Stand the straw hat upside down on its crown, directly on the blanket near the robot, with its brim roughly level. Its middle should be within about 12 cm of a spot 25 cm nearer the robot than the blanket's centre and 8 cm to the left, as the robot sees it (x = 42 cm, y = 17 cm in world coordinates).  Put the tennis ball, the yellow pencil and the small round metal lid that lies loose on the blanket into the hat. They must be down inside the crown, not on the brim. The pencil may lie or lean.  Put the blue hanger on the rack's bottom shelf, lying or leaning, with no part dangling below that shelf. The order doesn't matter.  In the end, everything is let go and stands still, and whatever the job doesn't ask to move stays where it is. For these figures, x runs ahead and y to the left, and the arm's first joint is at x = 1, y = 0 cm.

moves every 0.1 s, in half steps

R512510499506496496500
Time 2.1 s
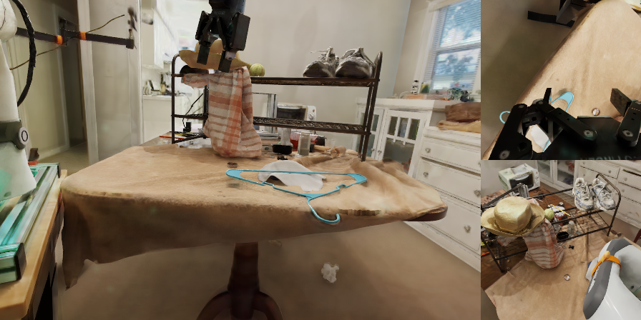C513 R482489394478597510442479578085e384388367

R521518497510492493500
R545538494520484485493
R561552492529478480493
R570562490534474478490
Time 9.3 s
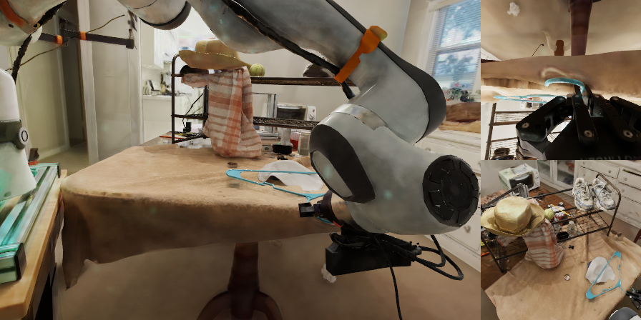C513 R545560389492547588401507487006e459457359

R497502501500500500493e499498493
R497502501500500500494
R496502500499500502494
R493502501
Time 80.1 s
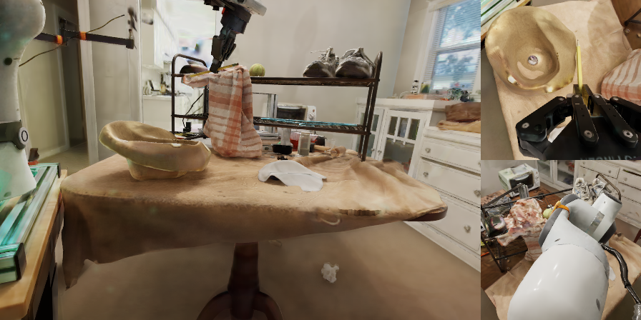C513 R477484453463591517525492596007e399391387

R442552454495466487493
R447548458497468488493
R444550459497468488493
R445550457498466486493
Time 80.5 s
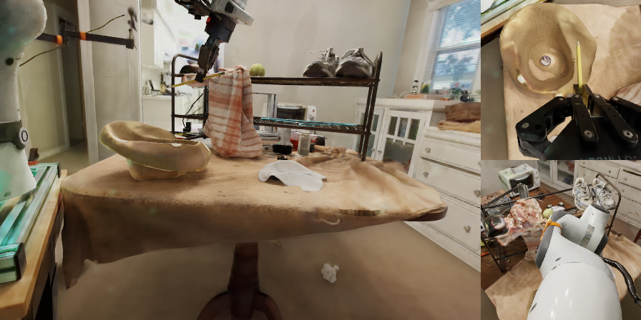C513 R467491447463593508507494600007e397389378

R448548459498468486493
R447550458498468486493
R448548461499468488493e485500436
R453546463499470488493e484500442
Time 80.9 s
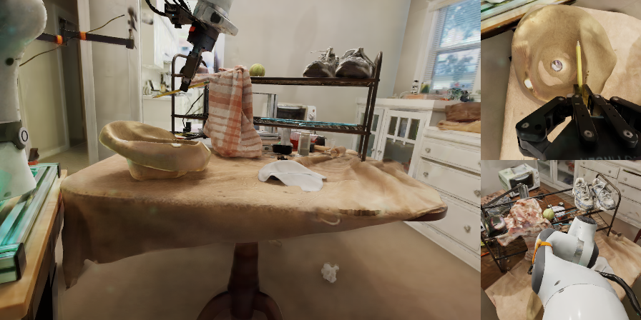C513 R457498442466594499488496599007e395389370

R474534471500480489493
R485530471499484488493
R491526472499486488493
R493524473499486488493
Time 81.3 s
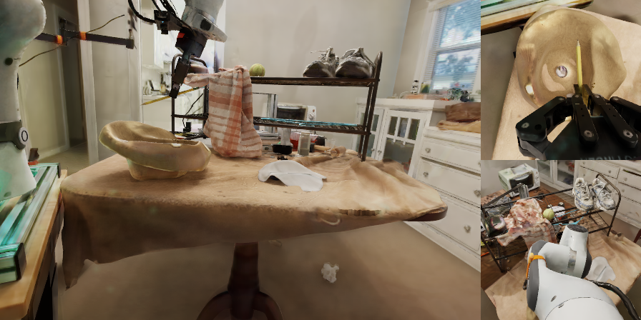C513 R451503440468595495477498597007e394389366

R494522475500488491493
R497520477500490491493
R503516479500492491493
R506516481500494491493
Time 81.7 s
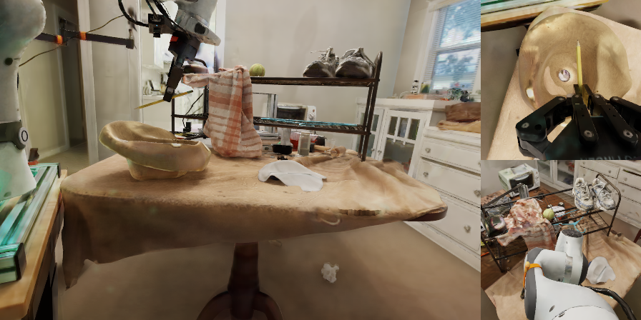C513 R447505438470595492471499596007e393389363

R506514481500494491493
R506514481500494491493
R510512483500496491493
R515510487501498492493
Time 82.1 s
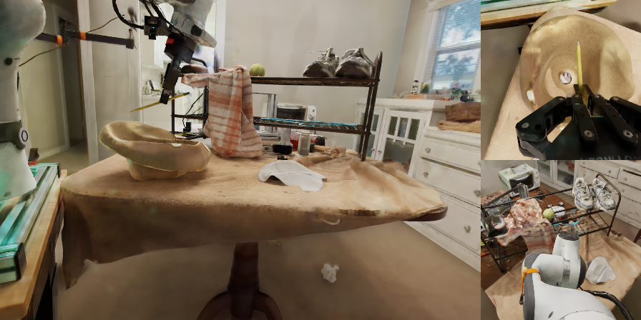C513 R445507437471595490467499594007e393389362

R518506489501500492493
R520504489501502494493
R522504490501502494493
R522504490501502494493
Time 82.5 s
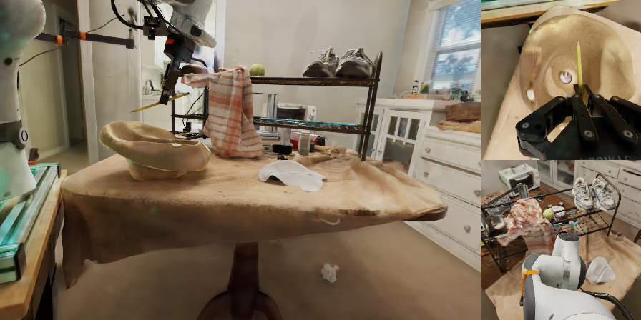C513 R446507436472596491466499594007e393389361

R518504490501502494493
R511502494
R503502497
hold
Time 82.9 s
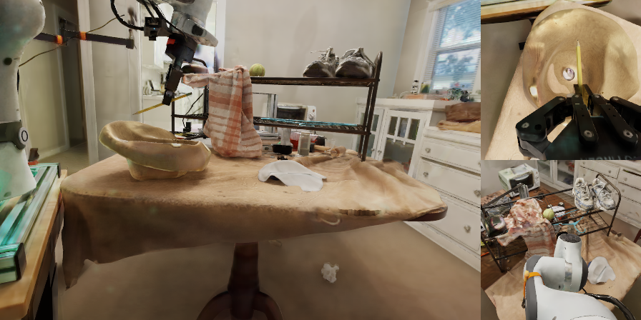C513 R448508435474596491466499594007e393389361

hold
hold
hold
hold
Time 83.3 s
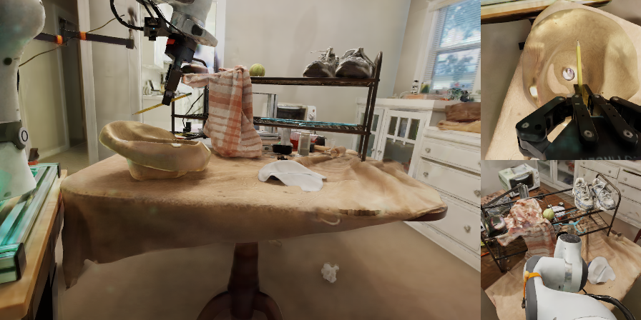C513 R448508435474596491467499594007e393389360

R500518500
R500538500
R500566500
R499588502497502501493
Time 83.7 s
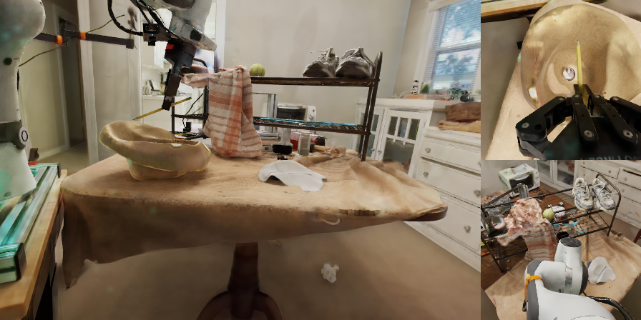C513 R448512435475597493468499595007e393389362

R500590504
R501596507
R503596508
R506584507
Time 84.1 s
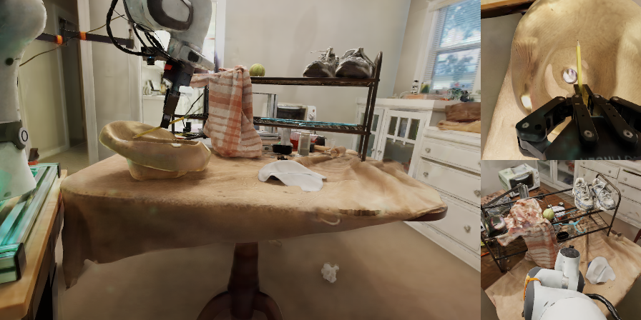C513 R447525435474596493470499595007e395389372

R509578504
R509568504
R509562504
R509548504
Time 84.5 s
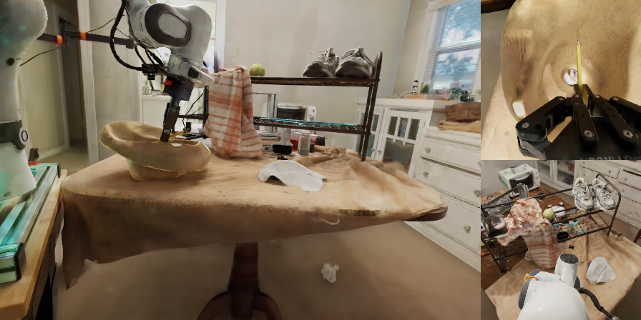C513 R447534435474596492470500595007e396389383

R509542504
R509536504
R508532506
R507530508
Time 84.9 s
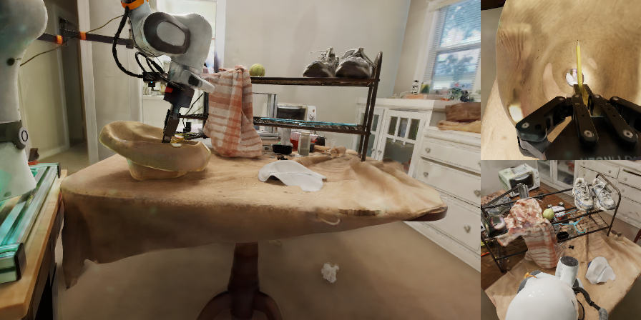C513 R447538434474596492470500595007e396390389

R507524510
R505524509
R506524511
R506520511
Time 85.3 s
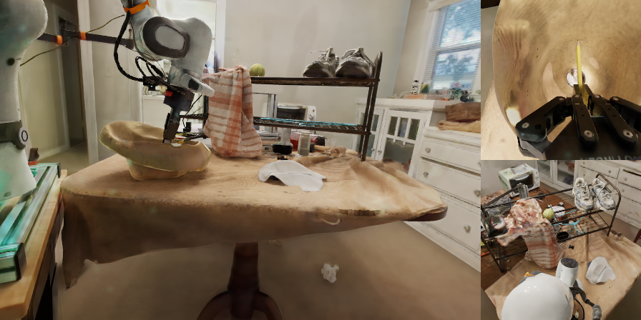C513 R447540434474596492470500595007e396391392

R507518510
R507516510
R507514510
R506512511
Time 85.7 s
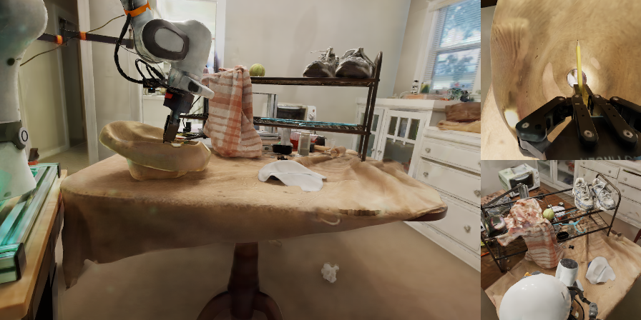C513 R447541434474596491470500595007e396391394

R506510511500496500514
R506508511500498500514
R506508511500498500513
R507508510500498500505
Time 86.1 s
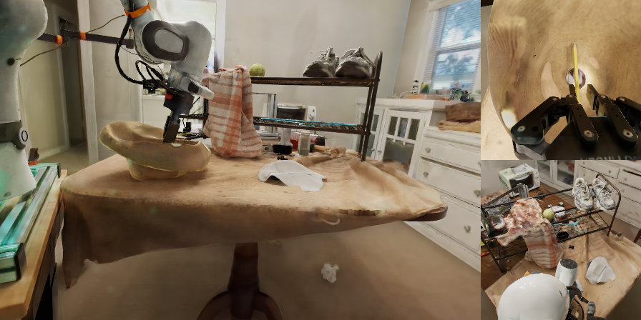C513 R447542435474596492469500595020e396392395

R508506506
R505504502
hold
hold
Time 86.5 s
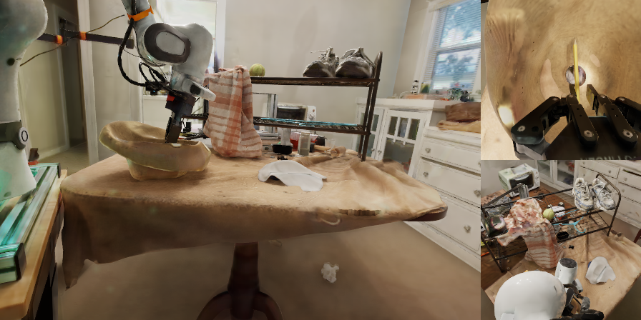C513 R448543435474596491469501595020e396392397

hold
R497496501
R497496501
R497496501
R497496501
R497496501
R497496501
R497496501
R497496501
R497496501
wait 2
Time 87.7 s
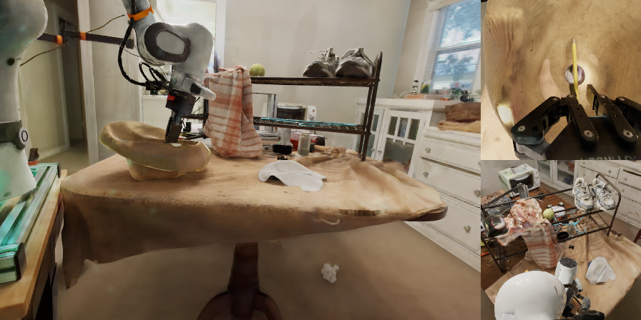C513 R448543436475596491469500595020e396392397

R497500497
R497500497
R497500497
R497500497
R497500497
R497500497
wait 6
R503478499
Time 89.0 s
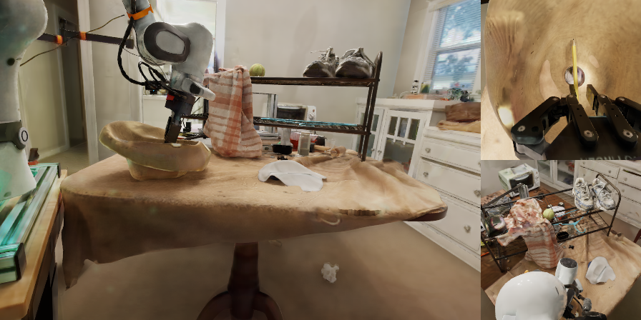C513 R447542435474596491469500595020e396392395

R503454499
R502410501
R500372504
R504344515
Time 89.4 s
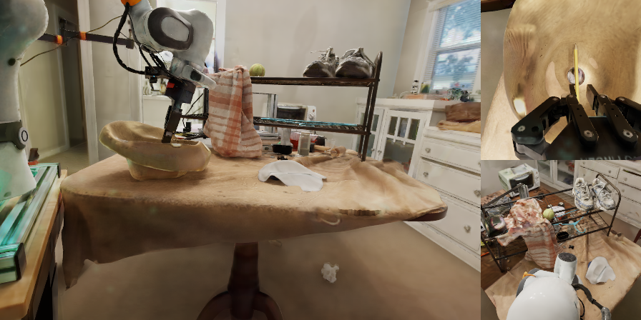C513 R448532435474596488468503595020e396390384

R508332521508504497500
R524334535507508490508
R535342544505510485508
R549358562502512477515
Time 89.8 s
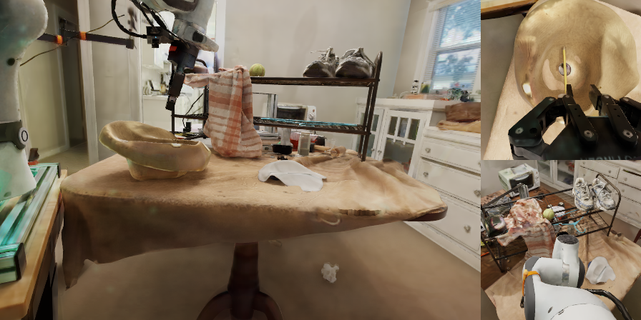C513 R450508440477597494471499596029e395389364

R560372576500514471509
R569386584498516466516
R575394591496516465509
R578398595496518465517
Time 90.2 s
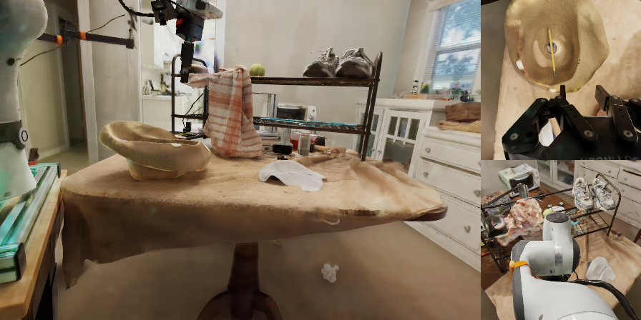C513 R458490453491600499479499598047e393389362

R581400598494518464510
R582402601494518464517
R582404605492516464509
R581410612492516465516
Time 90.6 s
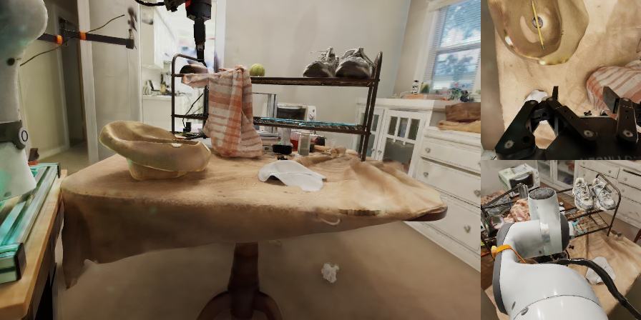C513 R468474466508600502488499599066e392388368

R581414616492518465508
R577432612492516470513
R570448607491512472506
R566460602489510475505
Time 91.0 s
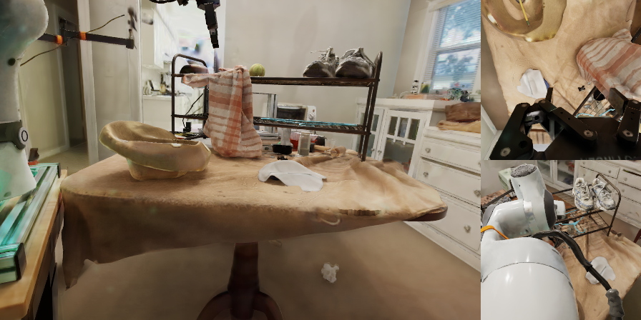C513 R478462479521598502496499600080e392388380

R550476580491508481500
R547484581490508482500
R546488587492508483500
R550486597493508481500
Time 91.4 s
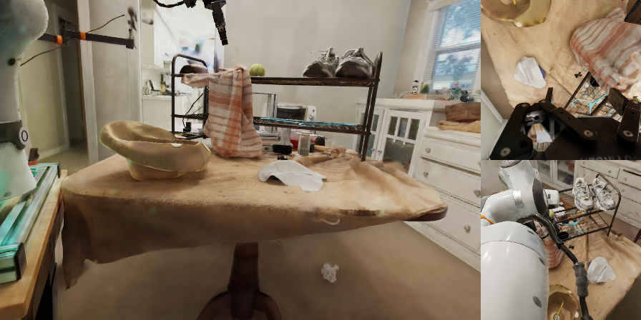C513 R485458488529596500500500600080e393390391

R542494583493506486500
R543502590494506489505
R545508595494506489505
R551510605496506489500e530556619
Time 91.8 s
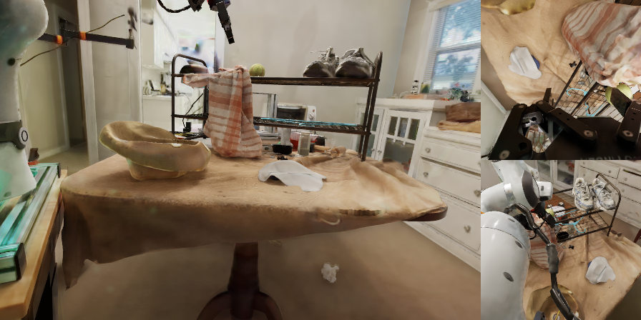C513 R490455498536593499503500600085e393393402

R544514588495504491500e529552601
R544522592494504493500
R546526598496504494500
R547526605496504494500
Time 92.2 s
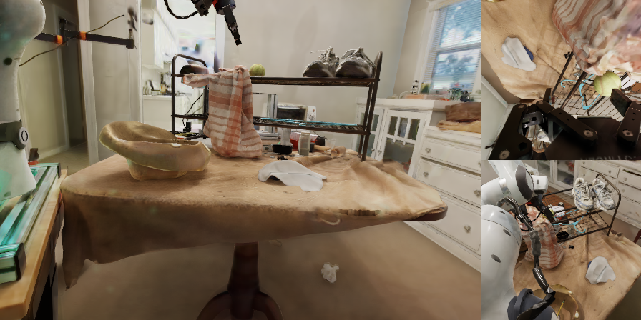C513 R496454507541591497506500600085e396399412

R538528594498504495500
R535532588497504497500
R532532580497502497500
R528530574
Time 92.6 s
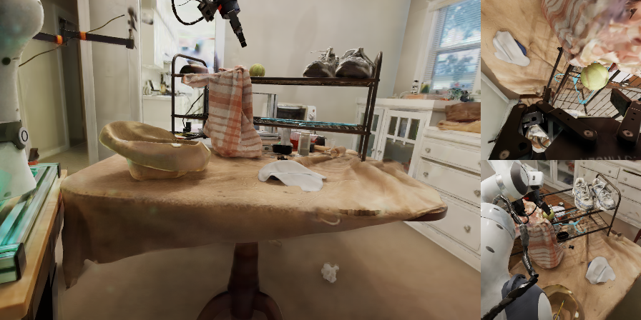C513 R501454516545589496509500600085e399406422

R524530568498500499500
R520532562
R516534556499500502500
R514534552
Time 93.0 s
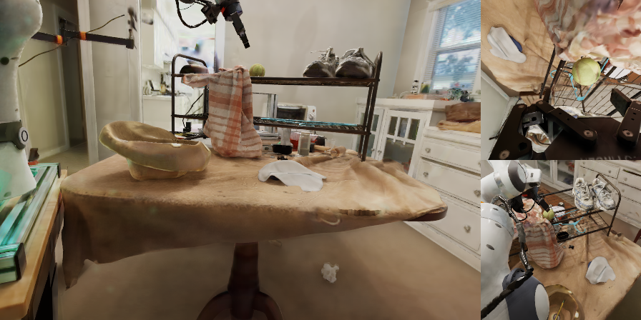C513 R504454521547588495510500600085e402411427

R511534549499500502500
R511536549
R510536546
R507538543
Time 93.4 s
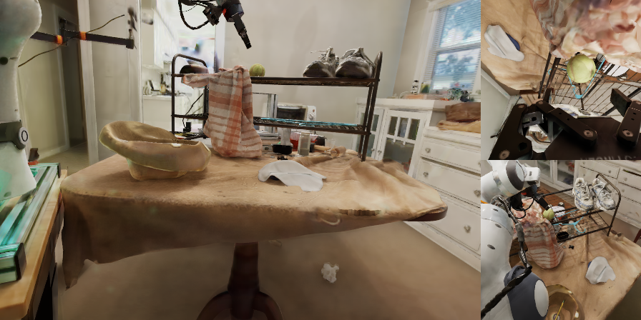C513 R505453524548588495511500599085e404415430

R504538535
R501538531
R498538528
R497538525500496504500
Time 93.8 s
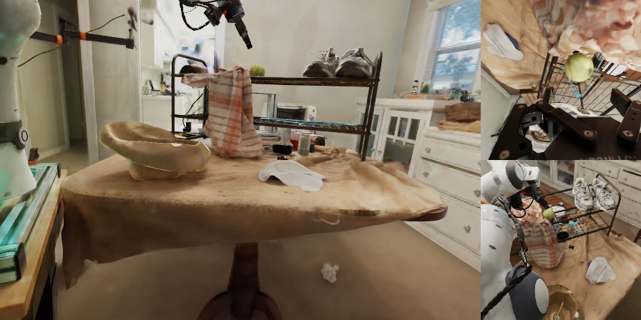C513 R506454525548587494511500599085e405418432

R497538525500496504500
R499532522
R502520519
R503508512
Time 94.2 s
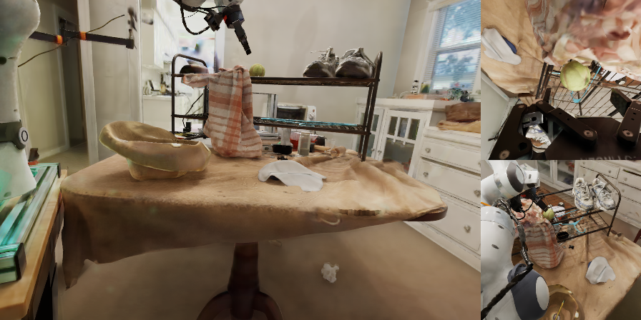C513 R506459528546588495511501599085e406420433

R502498505
R499494502
R498494499
R499496497
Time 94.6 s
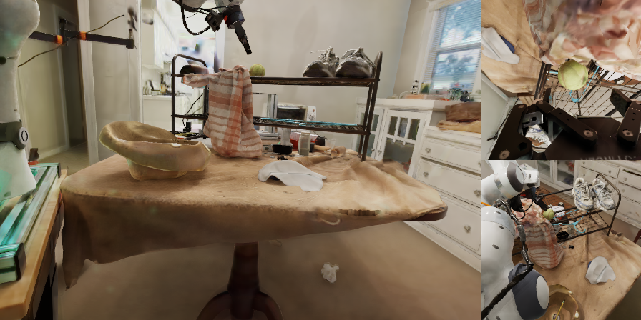C513 R506458528547588495510500599085e407421434

hold
hold
hold
hold
hold
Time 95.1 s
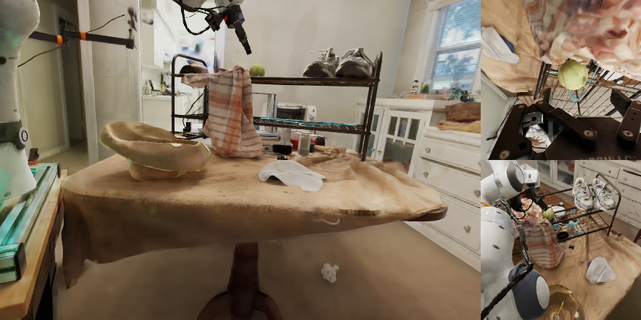C513 R506458528547588495510500600085e407421434

hold
hold
hold
hold
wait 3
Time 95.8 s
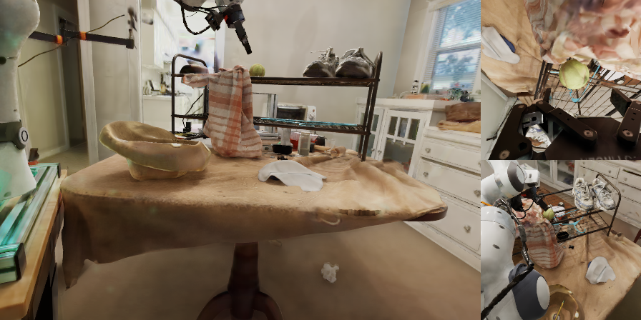C513 R506458528547588495510500600085e407420433

R497502501
R497500503
R497500503
R504512502
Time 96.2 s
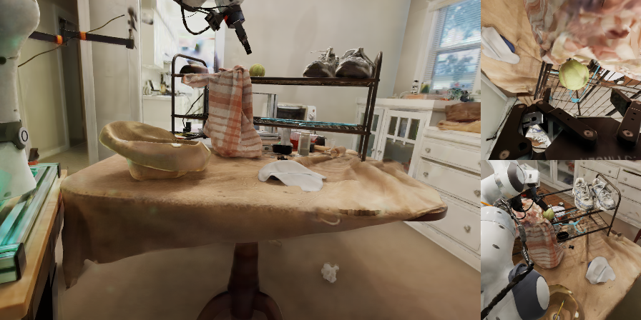C513 R506458528547588495509500600085e407420433

R512526499
R526548496
R536560494
R536554494
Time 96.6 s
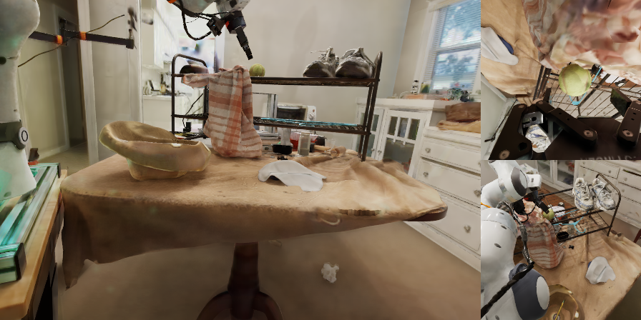C513 R508464528546588495509500600085e407420433

R537550495
R534546498
R532542501
R527536503
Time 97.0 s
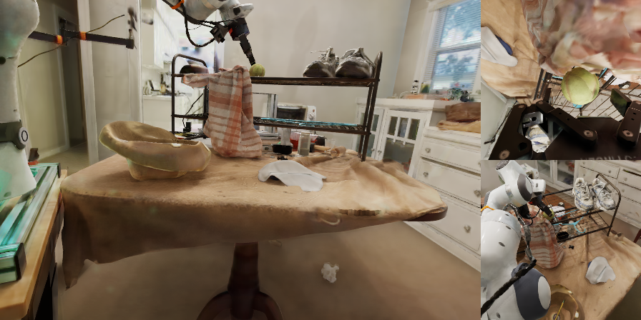C513 R512470526546589495509501600085e408421433

R524530504
R524526506
R522524505
R522522505
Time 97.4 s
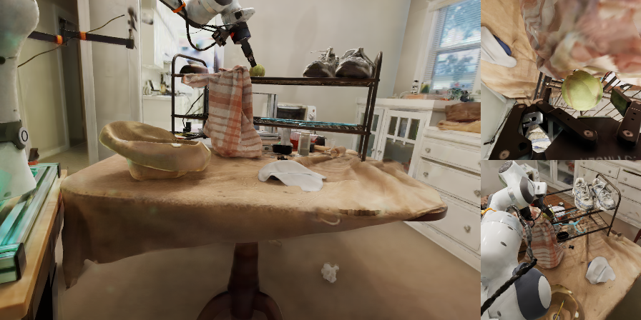C513 R513473526546589495509501600085e408421434

R522522505
R522522505
R521518507
R519516506
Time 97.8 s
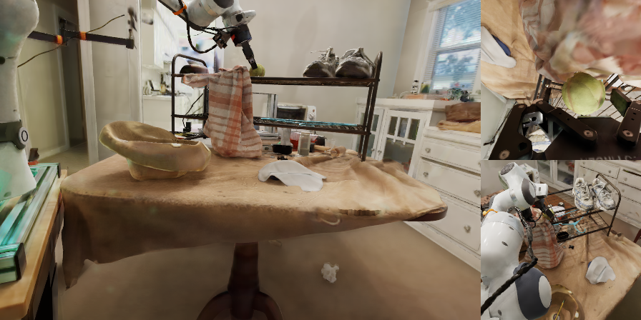C513 R514475526546589495510501600085e409422434

R516512507
R516510507
R515508507
R515508507
R514506508500500500460
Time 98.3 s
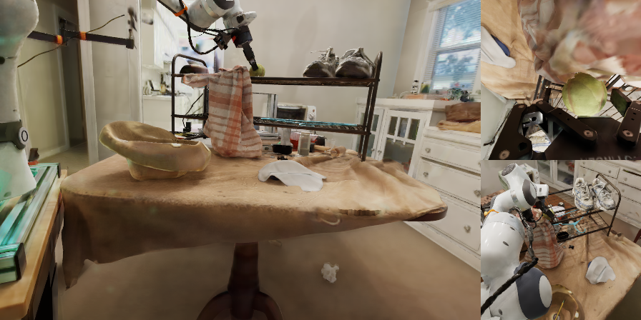C513 R515477526546589495510500600083e409423434

R510504507500500500460
R507500508500500500460
R502498505498500499460
R500498500498500499460
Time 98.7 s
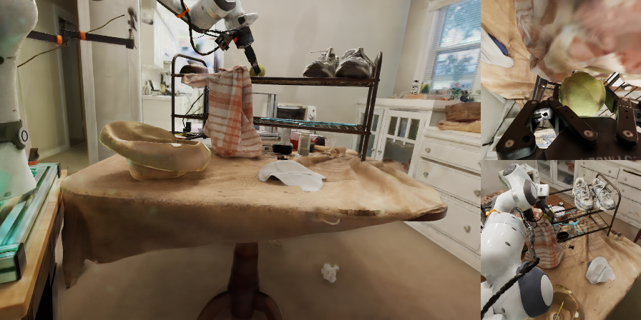C513 R516477527546588496509500600063e410424435

R498498499498500499460
R498498499500500500460
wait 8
R496476494
R494454489
R486416474499502502490
